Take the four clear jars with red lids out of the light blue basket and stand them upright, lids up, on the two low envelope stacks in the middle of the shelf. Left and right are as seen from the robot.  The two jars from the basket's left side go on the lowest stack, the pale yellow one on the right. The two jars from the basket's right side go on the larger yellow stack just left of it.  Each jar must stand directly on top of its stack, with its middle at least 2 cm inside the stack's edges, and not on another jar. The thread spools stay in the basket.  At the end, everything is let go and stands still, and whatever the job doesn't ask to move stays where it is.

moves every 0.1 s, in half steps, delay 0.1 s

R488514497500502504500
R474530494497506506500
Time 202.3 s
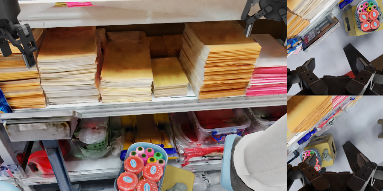C540 R583577396502600501585499448085 L429580373499600499584500446085

R443566487495512514500
R416600480490518521500
R388632473487522527500
R368654468485526533500
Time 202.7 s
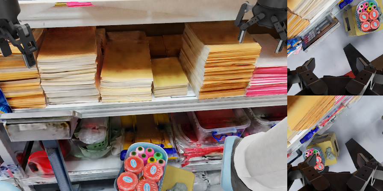C540 R577584396497600499583502444085 L429580374499600499584500446085

R357666462483528535500
R349672460481530536500
R345676457479530536500
R343676457477532536500
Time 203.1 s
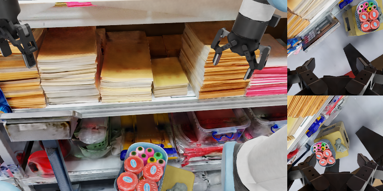C540 R561602392483598495575510435085 L429580374499600499584500446085

R344676455475530536500
R344676455473530536500
R344674455471530535500
R344674453471530535500
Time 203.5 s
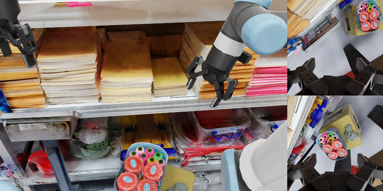C540 R542623388467594489564513425085 L429580374499600499584500446085

R342672453469530535500
R342672453467530535500
R342672451465528535500
R344672451465528535500
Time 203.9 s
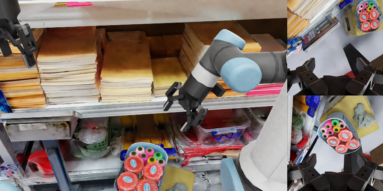C540 R523644384452586483552513416085 L429580374499600499584500446085

R352662452465524533500
R360654453465524531500
R379632458469520525500
R397614464474516522500
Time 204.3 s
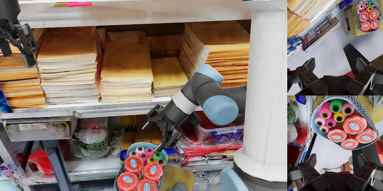C540 R505664380438575478541507409085 L429580374499600499584500446085

R424586471478512516500
R444562477485508513500
R465540485489504507500
R481524488494502503500
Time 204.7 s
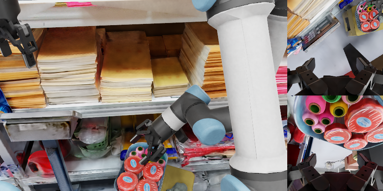C540 R495675377431568475536501407085 L429580374499600499584500446085

R491512493
R495506493
R498504496
R498502496
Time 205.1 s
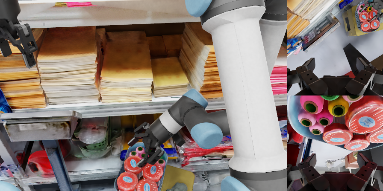C540 R493677376430567474535500406085 L429580374499600499584500446085

R498502496
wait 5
R502516500
R500532500
R500542500
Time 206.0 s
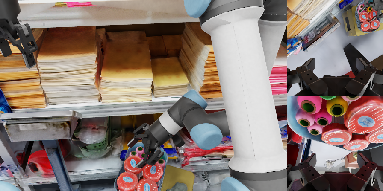C540 R493678376431567474535500406085 L429580374499600499584500446085

R500548500
R500548500
R500548500
R500538502
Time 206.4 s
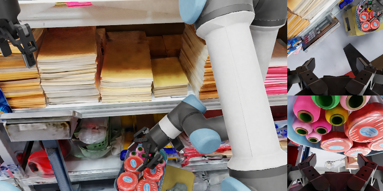C540 R493683376431567474535500406085 L429580374499600499584500446085

R500530502
R500520502500500500460
R500512500500500500460
R500506500500500500460
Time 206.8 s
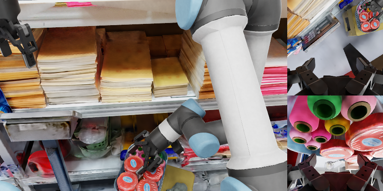C540 R493687376431567474535500406085 L429580374499600499584500446085

hold
R500502500500500500460
R502498502500500500460
R502498502500500500460
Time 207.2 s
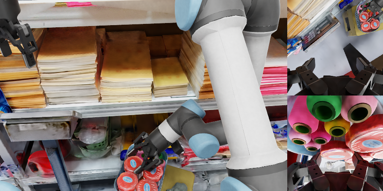C540 R493687376430567474535500406064 L429580374499600499584500446085

R502498502500500500460
hold
hold
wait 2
R500476502
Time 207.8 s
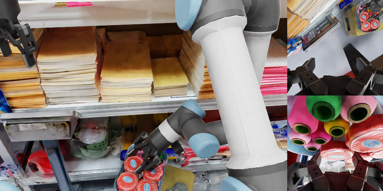C540 R493687376430567474535499406064 L429580374499600499584500446085

R500454500
R500418500
R500390500
R501370506500508500490
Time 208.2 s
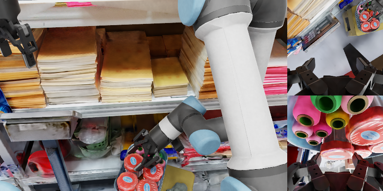C540 R493684376430567474535500406064 L429580374499600499584500446085

R505358511500514502490
R513360533502540502490
R521364554502562502490
R535374580502588504490
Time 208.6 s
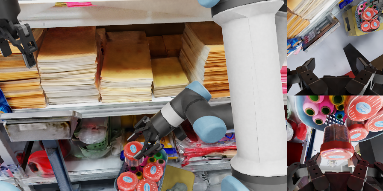C540 R493666378429567479529500404064 L429580374499600499584500446085

R547382597502606504490
R562386608504618504490
R576388614503624506490
R590388613505628507490
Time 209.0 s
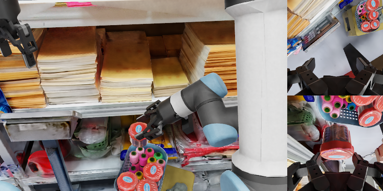C540 R499652389426567509488501401064 L429580374499600499584500446085

R602388610505630507490
R615388605506630505490
R623388598508630505490
R627394584508624505490
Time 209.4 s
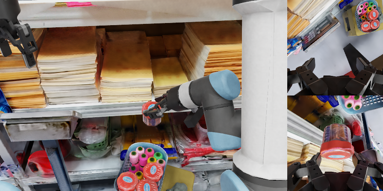C540 R509641401439566543445502417064 L429580374499600499584500446085

R626398572508618503490
R613412555508602503490
R601422542506588503490
R576440529506566503490
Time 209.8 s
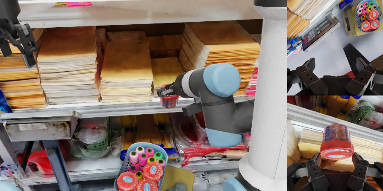C540 R526628412471565571409504459064 L429580374499600499584500446085

R556456519504548500490
R535470511502530500490
R520482506502518500490
R508490503502508500490
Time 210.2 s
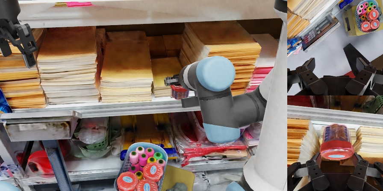C540 R533622415488563576402504480064 L429580374499600499584500446085

R502494502
R498496502
R496498502
R496498502
